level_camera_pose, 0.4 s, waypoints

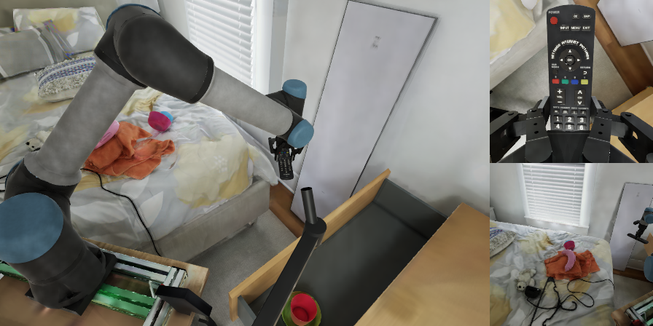R 152 649 756, -1 100 1, 100 1 -1, 46. Camera 752, 0 67 74, 100 0 0
R538662439499600501600501499046

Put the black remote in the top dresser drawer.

R576663402500600502587501451006
